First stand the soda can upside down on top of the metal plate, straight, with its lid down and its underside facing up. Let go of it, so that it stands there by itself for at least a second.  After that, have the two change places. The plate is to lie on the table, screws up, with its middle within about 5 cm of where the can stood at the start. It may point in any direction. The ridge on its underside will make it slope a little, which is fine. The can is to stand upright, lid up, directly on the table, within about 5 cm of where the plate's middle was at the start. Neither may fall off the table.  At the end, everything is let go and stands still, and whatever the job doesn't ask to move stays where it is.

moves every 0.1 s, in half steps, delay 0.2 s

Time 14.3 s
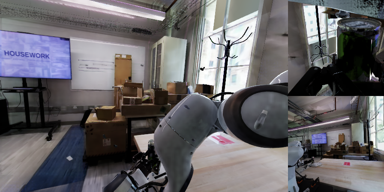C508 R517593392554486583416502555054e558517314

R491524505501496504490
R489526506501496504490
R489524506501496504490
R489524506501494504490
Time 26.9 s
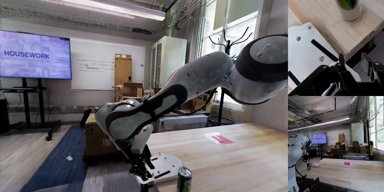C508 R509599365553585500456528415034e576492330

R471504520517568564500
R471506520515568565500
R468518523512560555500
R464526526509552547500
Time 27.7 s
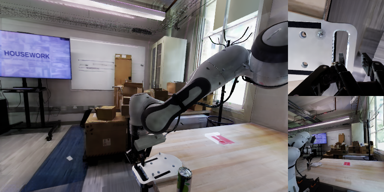C508 R497605377502600500415502448034e593482338

R483510506499512504500
R487506506499512504500
R489506506501510504500
R489506506501510502500
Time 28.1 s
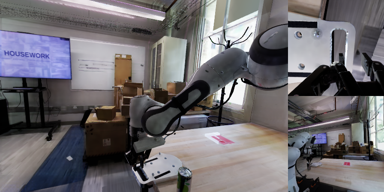C508 R496606377501600500414501449034e592483338

R491506505501508502500
R493506504499506503500
R496504501
hold
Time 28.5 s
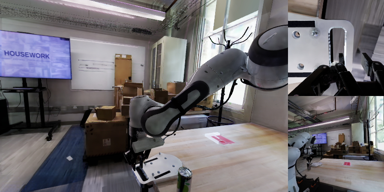C508 R495607378500600500412500452034e592484338

hold
hold
hold
hold
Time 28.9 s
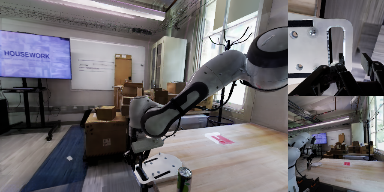C508 R495607378499600499412499453034e592485339

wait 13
R506514498
R510528497
R508546499501498497500
R507562502
R502568506
R496570508
R492560509504496501500
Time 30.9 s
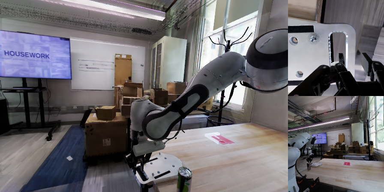C508 R497613376500600498411499454034e592486339

R489552512506496500500
R489536516506496500500
R487524517508498498500
R487516517508498498500
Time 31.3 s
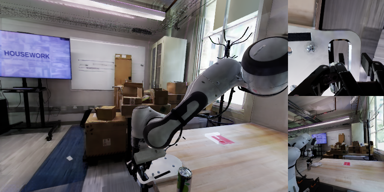C508 R497619375500600497412498453034e591489340

R487514517508498498500
R489514516506498498500
R493514517506498498500
R494514515
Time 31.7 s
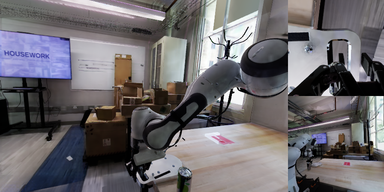C508 R497620376499600498412498453034e590491340

R495510510
R497506503
hold
hold
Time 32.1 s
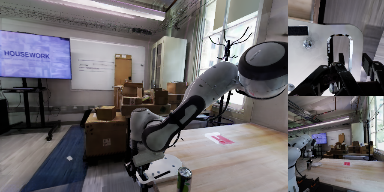C508 R496622377500600499412500452034e589492340

R504496499
R504496499
R504496499
R504496499
R504496499
R504496499
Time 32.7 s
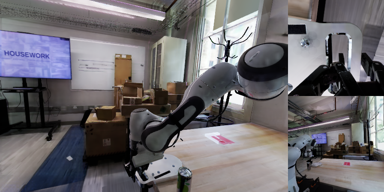C508 R495622378500600500412500452034e588493340

R504496499
R504496499
R504496499
R504496499
R504496499
R504498499
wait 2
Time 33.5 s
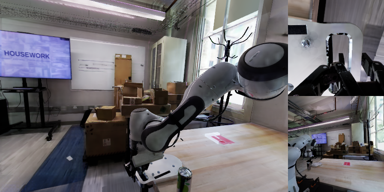C508 R496622378500600500412500452034e588492340

hold
R501500497500500500465
R501500497500500500465
R501500497500500500468
R501500497500500500478
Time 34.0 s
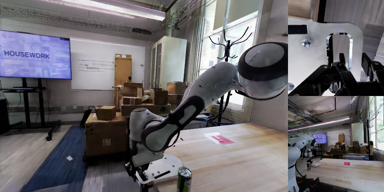C508 R496622378500600500412500452022e588492340

R502500499500500500480
R502500499500500500480
R502500499500500500480
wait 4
R502486499499500504490
R502472499496500508490
R502452499494500513490
R499432503491500518490
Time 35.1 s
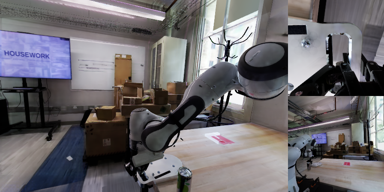C508 R496621377500600499412500452020e589492341

R496416508490500522490
R495408512491500524490
R495414512492498521490
R495422512494498519490
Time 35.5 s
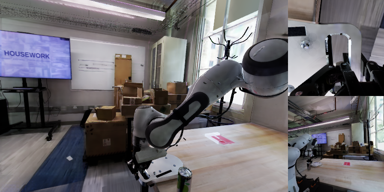C508 R497616376494600495412492453020e594489342

R501438516496498514490
R507448521499500511490
R532456534501502508490
R555460545502504508490
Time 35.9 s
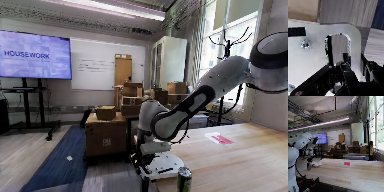C508 R500611377489599491412486454020e600485343

R587462560502506508490
R612462573502508508490
R627464580502508508490
R634464582504508507490
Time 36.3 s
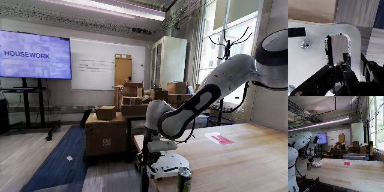C508 R511611381488599491411486457020e607482344

R632466581504508507490
R629468578506508506490
R624468577506508506490
R623470580507508508490
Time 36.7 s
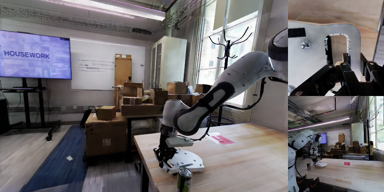C508 R533612391488599491409486462020e619477344

R623470582507508508490
R625470586507508508490
R627472585506506506490
R628472582507504508490
